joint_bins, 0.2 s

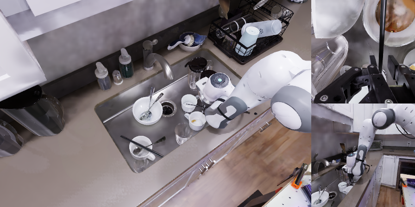R joints 4 52 -12 -111 -12 174 -33, 619 -100 -108, 17 -19 -97, -66 71 -25, 24. Camera 288 442 841, 44 -30 -85, -56 -83 0

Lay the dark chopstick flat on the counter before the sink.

129 128 127 127 128 129 129 1
